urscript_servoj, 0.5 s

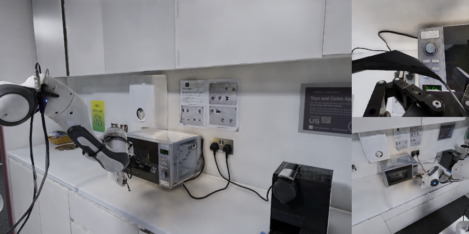R joints -52 9 48 -122 -135 165 135, 682 -39 159, 86 -20 -48, 23 97 0, 88. Camera -96 -770 551, 80 59 -13, 59 -81 -1
servoj([-0.9133, 0.1641, 0.8370, -2.1306, -2.3639, 2.8780, 2.3513])
rq_move(0)

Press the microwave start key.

halt
